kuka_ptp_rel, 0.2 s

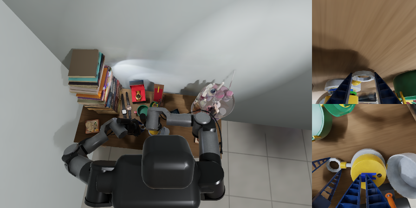R joints -68 -23 75 -93 -61 85 13, 279 21 73, 0 1 -100, -29 -96 -1, 7. L joints -21 49 -47 -107 55 50 -63, 301 96 16, 16 -46 -87, 95 32 0, 38. Camera 70 10 1239, 32 -1 -95, 1 -100 1

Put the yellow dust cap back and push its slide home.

R: PTP_REL {A1 0.09, A2 0.06, A3 0.09, A4 0.07, A5 0.10, A6 -0.09, A7 0.01}
R: GRIP(0.0)
L: PTP_REL {A1 -0.04, A2 -0.02, A3 0.01, A4 0.02, A5 -0.05, A6 0.00, A7 0.01}
L: GRIP(26.3)
